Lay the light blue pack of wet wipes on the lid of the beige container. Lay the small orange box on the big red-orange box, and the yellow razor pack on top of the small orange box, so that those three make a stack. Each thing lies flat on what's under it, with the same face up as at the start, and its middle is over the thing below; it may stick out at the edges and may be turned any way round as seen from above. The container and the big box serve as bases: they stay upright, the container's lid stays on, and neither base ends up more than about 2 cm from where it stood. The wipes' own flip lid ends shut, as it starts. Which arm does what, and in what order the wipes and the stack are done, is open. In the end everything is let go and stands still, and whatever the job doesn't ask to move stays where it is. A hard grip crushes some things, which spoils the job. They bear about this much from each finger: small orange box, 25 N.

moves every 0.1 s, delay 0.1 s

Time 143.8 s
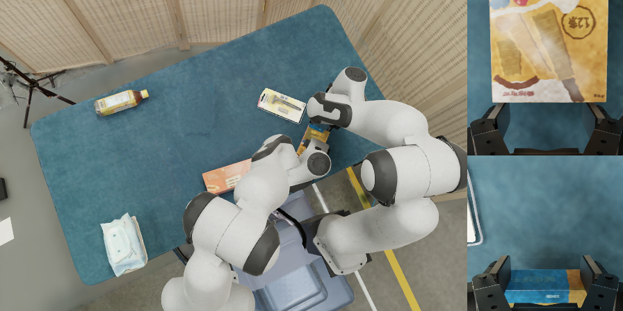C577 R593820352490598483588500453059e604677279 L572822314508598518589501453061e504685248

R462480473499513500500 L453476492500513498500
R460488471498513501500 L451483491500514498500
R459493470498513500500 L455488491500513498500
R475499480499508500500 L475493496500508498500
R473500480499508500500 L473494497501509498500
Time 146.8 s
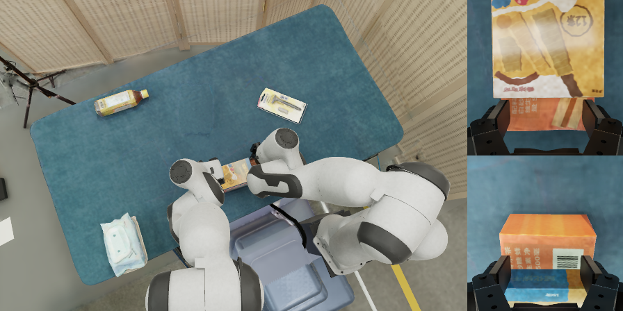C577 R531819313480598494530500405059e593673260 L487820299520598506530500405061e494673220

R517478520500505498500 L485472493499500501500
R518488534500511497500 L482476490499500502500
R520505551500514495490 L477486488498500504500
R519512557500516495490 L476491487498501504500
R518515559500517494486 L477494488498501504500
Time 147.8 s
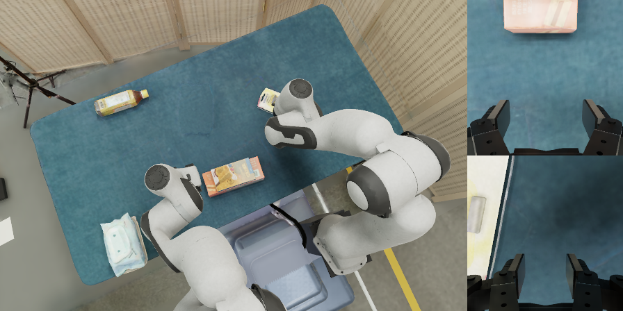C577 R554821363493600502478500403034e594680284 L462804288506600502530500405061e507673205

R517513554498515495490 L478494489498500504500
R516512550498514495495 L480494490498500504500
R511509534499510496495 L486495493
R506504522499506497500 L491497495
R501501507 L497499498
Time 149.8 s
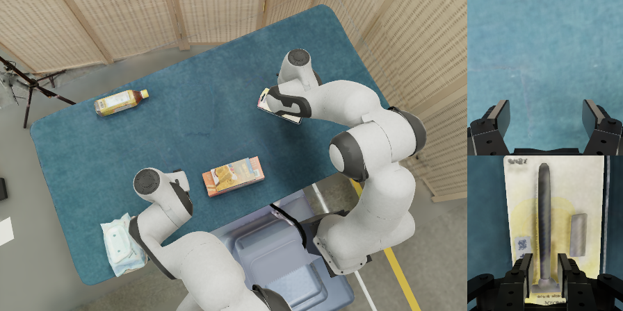C577 R561828385500600500456500410023e591690300 L453802284501600500530500405061e510674203

R500506501
R500507501
R500506500
R500505500
R500506500
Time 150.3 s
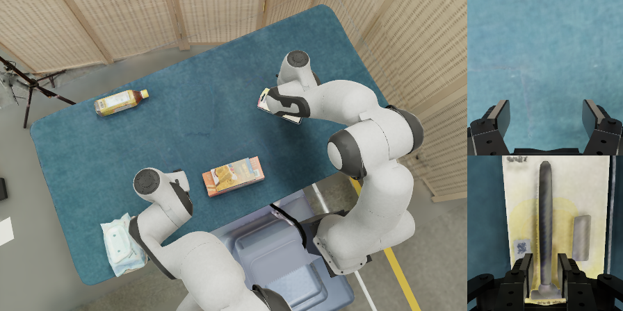C577 R561831385501600499457500410023e590692302 L453802284501600500530500405061e510674203

R500506501
R500506501
R500506501
R500505500
R500506500
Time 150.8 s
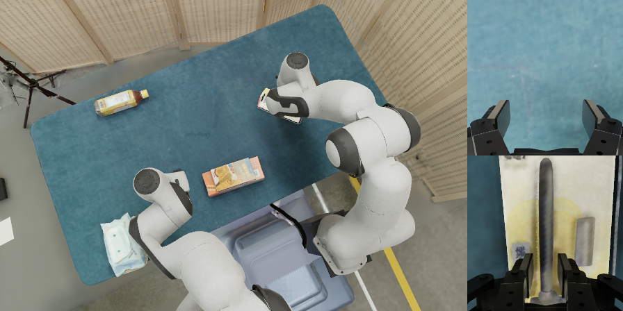C577 R561833385501600499457500410023e590693303 L453802284501600500530500405061e510674203

R500508500
R500500500
hold
R500499500
hold
R500499499500500500478
R500499499500500500478
R500499499500500500481
R501499499500500500490
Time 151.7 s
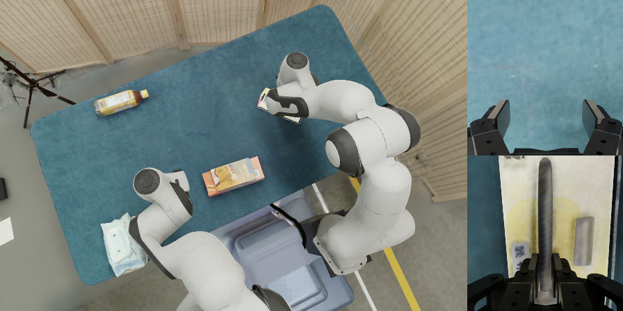C577 R561833385501600500457500410011e590693303 L453802284501600500530500405061e510674203

R501492499500500500490
R500484500500500500490
R500478500
R500479499
R500490498
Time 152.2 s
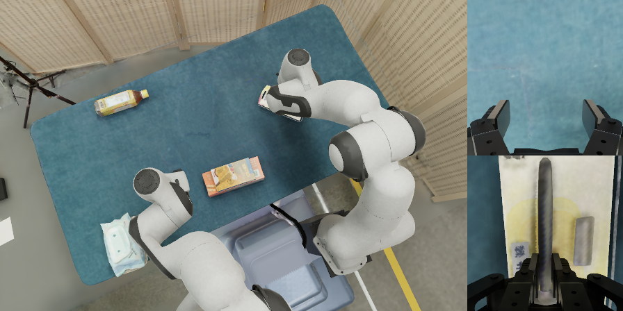C577 R562826385501600500457500410011e591690300 L453802284501600500530500405061e510674203

R499498499
R499502499
hold
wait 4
R495497495500498500490
R491494489500497500490
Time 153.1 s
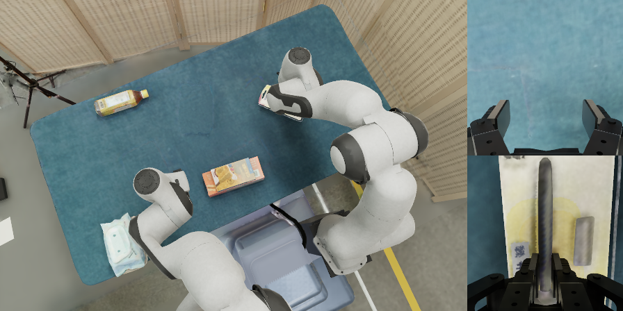C577 R561825385501600500457500410011e591688298 L453802284501600500530500405061e510674203

R481485473500493500490
R475478461500490500490
R470473452500489500490
R470473451500488500490
R470476451500488499490
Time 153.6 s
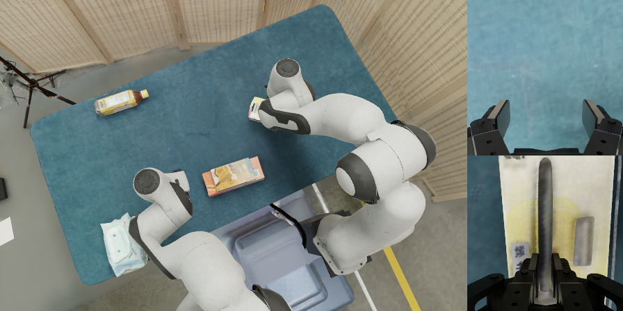C577 R546815366500600500475500403011e591681285 L453802284501600500530500405061e510674203

R468478450500488499490
R467484449500487499490
R467488448500487500490
R467494447499487500490
R466496448500487500490
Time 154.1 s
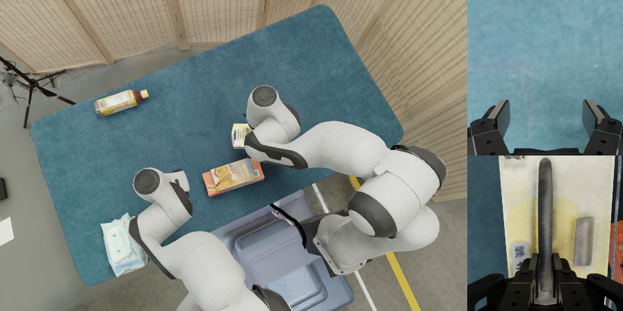C577 R527807339500600500501500400011e591675269 L453802284501600500530500405061e510674203

R467498448500487500490
R467499448500487500490
R471502455500489500490
R475504463500491500490
R483510475500493500490
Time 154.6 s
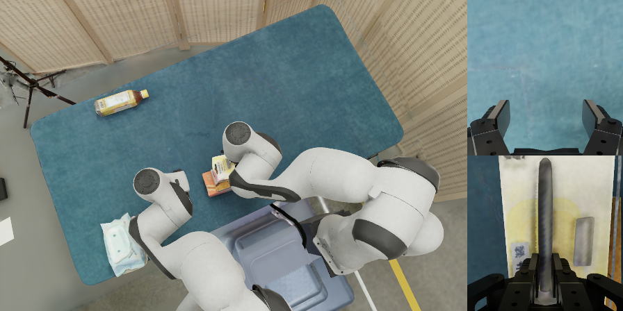C577 R511807315501600500522499402011e589674263 L453802284501600500530500405061e510674203

R487514480500495500490
R493514491
R498511498
R501505502
R501502501
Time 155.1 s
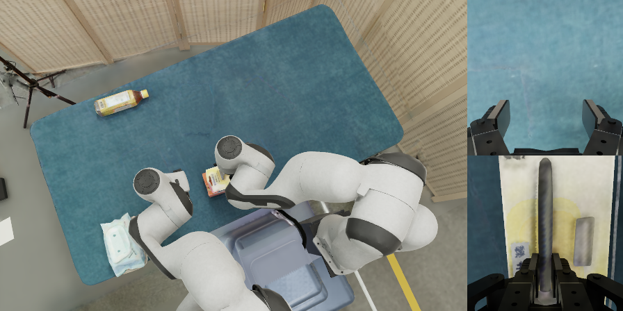C577 R506813308500600499528499404011e586675265 L453802284501600500530500405061e510674203

hold
hold
R501499500501500500514
R500499500501500500512
R500499500500500500512
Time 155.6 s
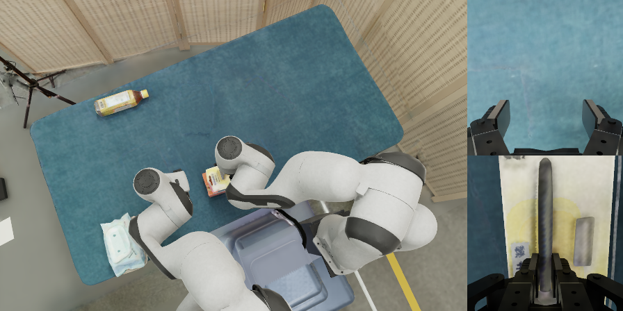C577 R506813308500600500528500404015e586676265 L453802284501600500530500405061e510674203

hold
R500494500
R500487500
R505472498500500500504
R509463495
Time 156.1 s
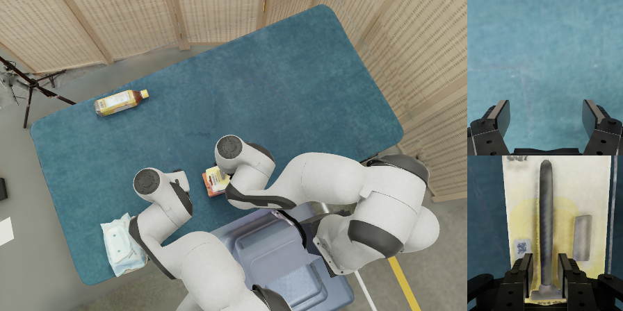C577 R507808308500600500528500404024e590674260 L453802284501600500530500405061e510674203

R523462486500499499523
R534467480500499499520
R538474477500500500536
R536475479500500501527
R525483485499500501525
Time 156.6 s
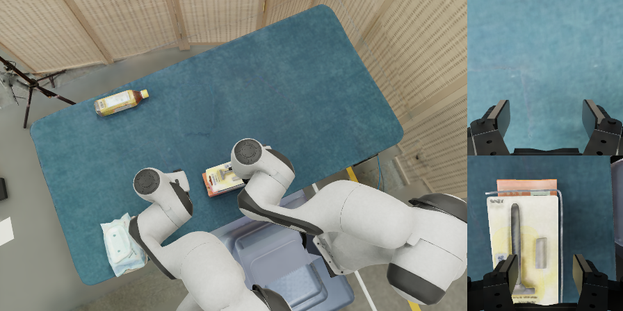C577 R520792300501600501528500404052e604672242 L453802284501600500530500405061e510674203

R516489491499500500516
R505497496499500500507
hold
hold
hold
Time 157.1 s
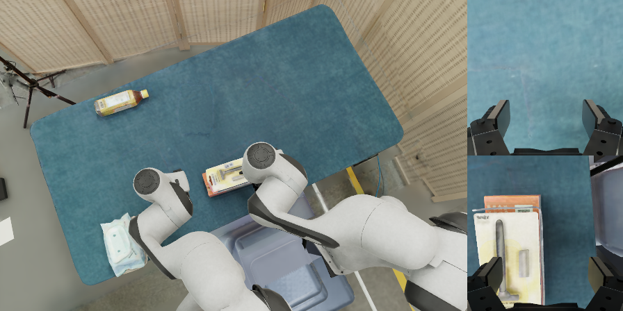C577 R526788297501600500528500404072e613673234 L453802284501600500530500405061e510674203

hold
hold
hold
hold
hold
hold
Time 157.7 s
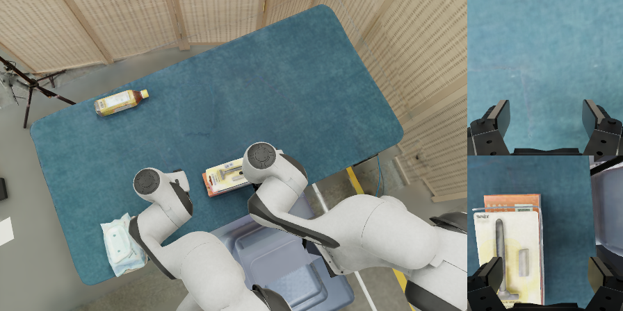C577 R526788297501600500528500404072e613673234 L453802284501600500530500405061e510674203

hold
hold
hold
hold
hold
